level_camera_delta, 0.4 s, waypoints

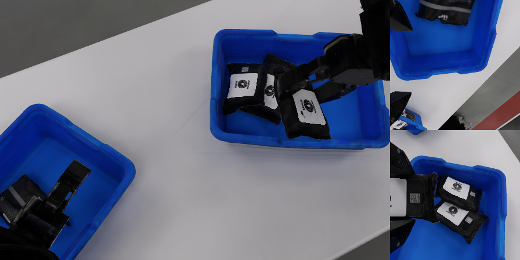R 171 668 380, -42 90 8, 90 41 15, 68. L -189 663 214, 7 74 67, 55 -59 59, 90. Camera 810, 0 90 43, 100 0 0

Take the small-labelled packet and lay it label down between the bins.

R430484439477492551459 L600479477533501453500
